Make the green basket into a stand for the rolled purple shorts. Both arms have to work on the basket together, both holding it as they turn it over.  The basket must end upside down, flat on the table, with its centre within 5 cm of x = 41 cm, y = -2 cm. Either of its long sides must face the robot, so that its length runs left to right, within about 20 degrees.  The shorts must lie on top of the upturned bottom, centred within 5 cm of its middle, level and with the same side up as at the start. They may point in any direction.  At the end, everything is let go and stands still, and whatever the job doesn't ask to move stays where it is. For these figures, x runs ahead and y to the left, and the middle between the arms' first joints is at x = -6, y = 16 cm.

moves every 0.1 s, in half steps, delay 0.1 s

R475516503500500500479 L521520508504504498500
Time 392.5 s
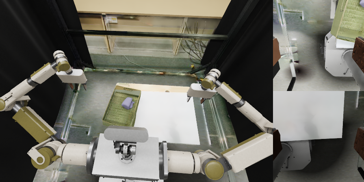C558 R600725369500600503599500487084 L405711387499600502600501494084

R452528511500502500479 L542538516508508499500
R429544513499502498492 L563562522508510499500
R413556516499502498500 L578576526510512498500
R401562514499502498500 L585584527512514497500
R397564514498502496500 L588586530514516498500
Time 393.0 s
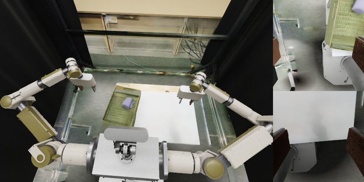C558 R584736371501600502599500483065 L419726393502600509599499486084

R395566515498502496500 L590590529514516498500
R393568516 L592590528512516497500
R393568516497502499500 L592590528512516497500
R393566516 L592590528512514497500
R392566514499502498500 L591590527512514497500
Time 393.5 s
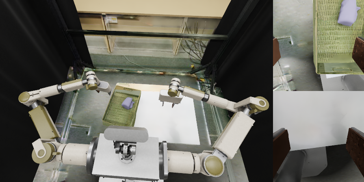C558 R557753375503600501598497480065 L442749401507597521596499473084

R392568514498504496500 L594590528512516497500
R390568515 L594590528514516496500
R389568513497502499500 L594590528514516496500
R404558511 L585598523510514498500
R418550509499502498500 L577604520508510499500
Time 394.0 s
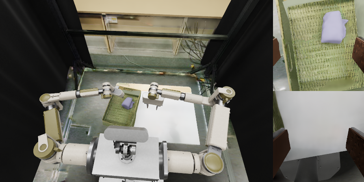C558 R530770378505600499597495477065 L464774410513594531592500461084

R438538508 L559600515504506498500
R448530506 L544594509
R471516504 L529576506
R490504502 L524560504
R497500503 L514530502
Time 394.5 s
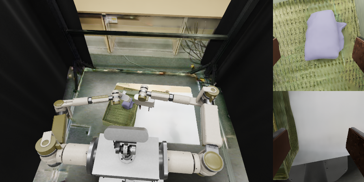C558 R518778380505600499597494476065 L476798413515593533591500458084

R498500505 L507506501
R500498504 L503494503
R499498503 L505494502
L505494502
L503496503
L503498501
hold
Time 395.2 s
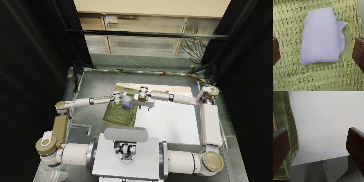C558 R518778380505600499597495476065 L477800413515593533591500458084

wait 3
L505518506502504499500
L511538510502506499500
L511556510500506500500
L511562510
L508556507
L505546506
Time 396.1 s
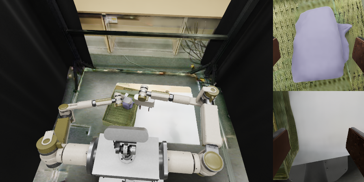C558 R518778380505600499597495476065 L479811416517593533589500454084

L504534505
L503526503
L501514502
L500504500
hold
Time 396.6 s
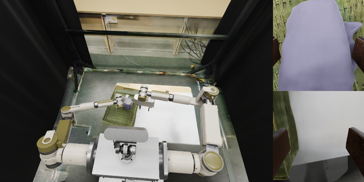C558 R518778380505600499597495476065 L480818417517593533589500454084

hold
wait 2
L500500500500502500460
L500500500500502500460
L500500500500500500460
L500500500500500500460
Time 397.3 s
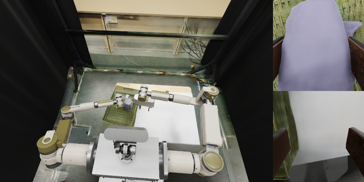C558 R518778380505600499597495476065 L481818417517593533588500453064

L500500500500500500460
L500500500500500500460
L498474501
L496448500
L495420502
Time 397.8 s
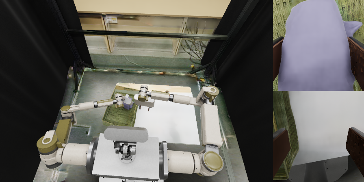C558 R518778380505600499597495476065 L480815417517593533588500453064

L495406502
R483506506 L494394505
R464512512 L493388503
R443520515 L485398529
R433524517 L478410554502502499490
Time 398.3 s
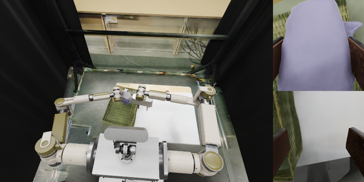C558 R513780382505600499597495475065 L478790418517593532588500453064

R432536515 L470444584503504501490
R435548516 L467476601503504501490
R458564508 L470492593500502500490
R480572500498500501500 L475494580500502500490
R494566496 L481496559500502500490
